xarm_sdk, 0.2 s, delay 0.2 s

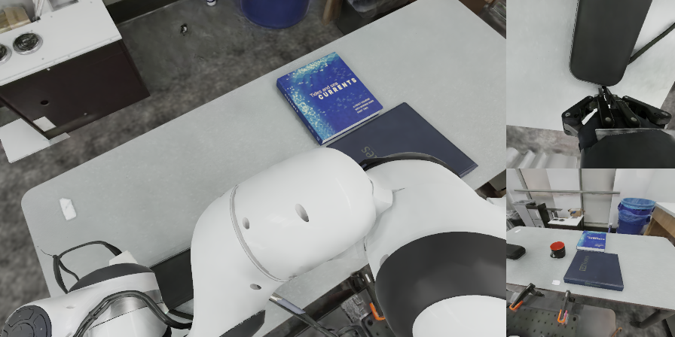R 415 556 27, 0 -2 -100, -99 -15 0, 6. Camera 314 316 768, 33 -20 -92, -52 -85 0
arm.set_servo_cartesian([415.1, 555.7, 26.5, 180.0, -1.1, -81.4])
arm.set_gripper_position(64)

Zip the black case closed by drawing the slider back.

arm.set_servo_cartesian([391.7, 542.8, 18.7, 179.8, -0.3, -66.4])
arm.set_gripper_position(4)
